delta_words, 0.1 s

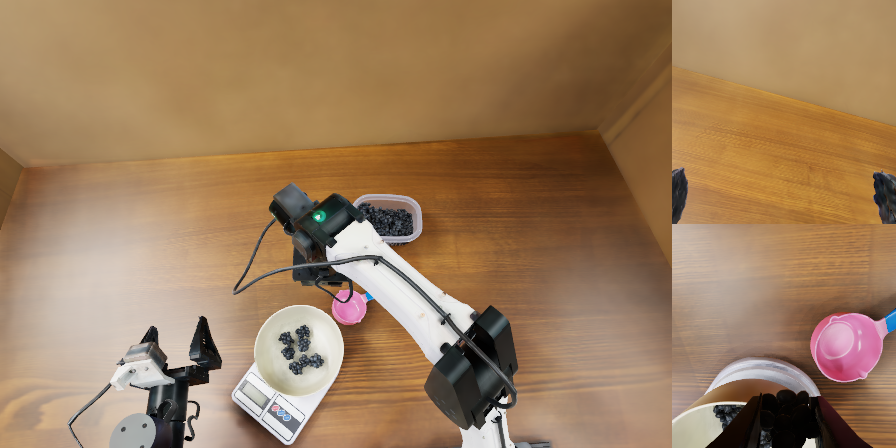R -33 701 260, -6 100 8, 100 6 0, 20. L -274 670 156, -10 8 99, 96 -25 12, 88. Camera 865, -1 88 47, 100 1 0

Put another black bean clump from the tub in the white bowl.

R left 8 down 9 near 32 tipnear 2 cw 1 tipright 3 close 1 L right 0 tipaway 0
